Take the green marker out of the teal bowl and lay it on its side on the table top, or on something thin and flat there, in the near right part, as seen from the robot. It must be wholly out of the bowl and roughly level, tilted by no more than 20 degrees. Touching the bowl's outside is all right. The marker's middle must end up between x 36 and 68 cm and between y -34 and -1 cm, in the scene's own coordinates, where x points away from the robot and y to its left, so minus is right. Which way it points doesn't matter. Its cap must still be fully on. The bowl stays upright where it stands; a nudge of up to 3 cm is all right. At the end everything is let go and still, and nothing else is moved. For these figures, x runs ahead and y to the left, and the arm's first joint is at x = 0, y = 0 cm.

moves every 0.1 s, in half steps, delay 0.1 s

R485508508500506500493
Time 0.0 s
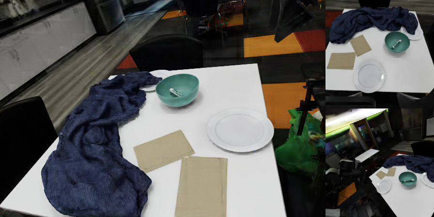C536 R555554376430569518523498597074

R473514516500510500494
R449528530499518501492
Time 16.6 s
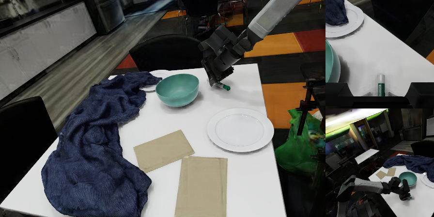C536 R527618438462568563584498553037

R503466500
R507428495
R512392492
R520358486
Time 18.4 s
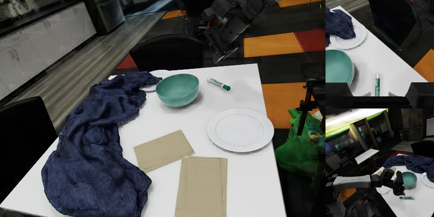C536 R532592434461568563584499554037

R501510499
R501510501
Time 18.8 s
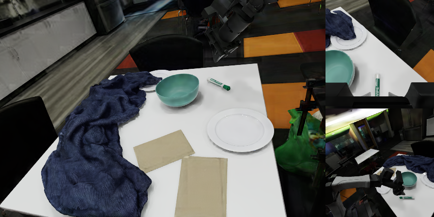C536 R533591434461568562584499554037

R499508501
R499508501
R501508501
R500508500
R501508501
R500508500
R501508501
R500508500
R501508501
R500508500
R501508501
R500506500
R501504501
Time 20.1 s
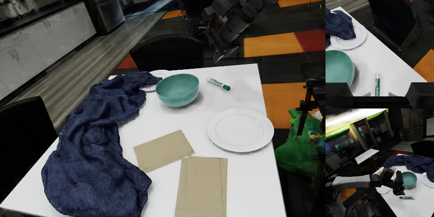C536 R533591434461568562584499554037

hold
hold
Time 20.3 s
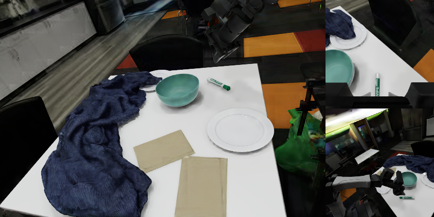C536 R533592434461568562584499554037

hold
hold
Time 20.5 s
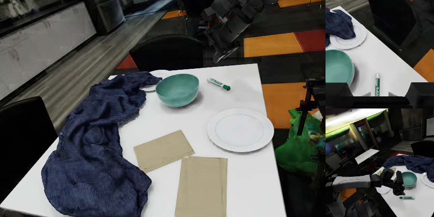C536 R533592434461568562584499554037

hold
hold
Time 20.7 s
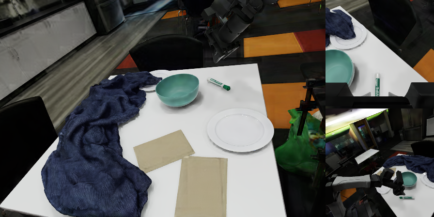C536 R533592434461568562584499554037

hold
hold
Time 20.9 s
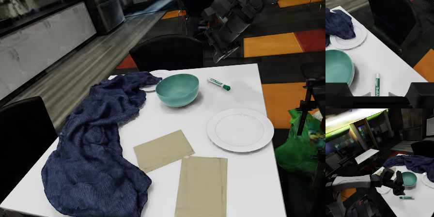C536 R533592434461568562584499554037

hold
hold
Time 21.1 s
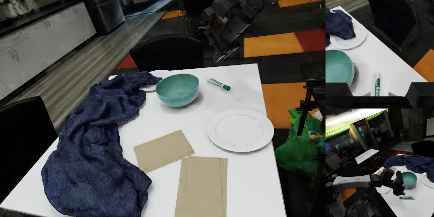C536 R533592434461568562584499554037

hold
hold
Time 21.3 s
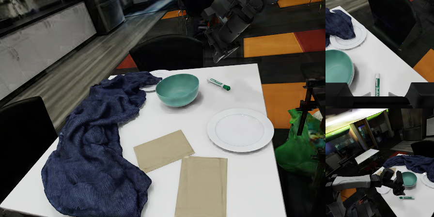C536 R533592434461568562584499554037

done
